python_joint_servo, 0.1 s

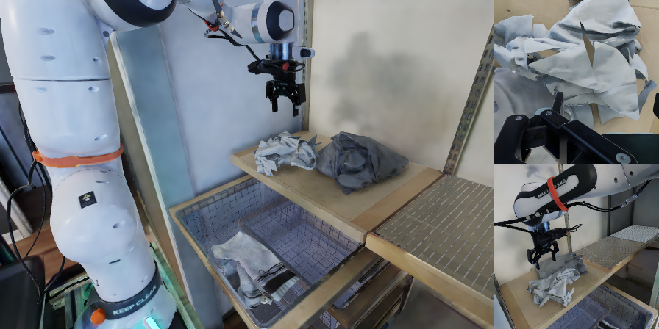R joints -4 8 17 -101 -3 110 11, 594 130 187, 1 1 -100, -3 100 1, 88. Camera 10 -436 415, 52 72 -45, 79 -61 -8
arm.servo_j([-0.070, 0.136, 0.302, -1.758, -0.048, 1.912, 0.198])
arm.gripper.move(0.088)

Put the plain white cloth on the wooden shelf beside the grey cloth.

arm.servo_j([-0.068, 0.137, 0.301, -1.893, -0.060, 2.069, 0.213])
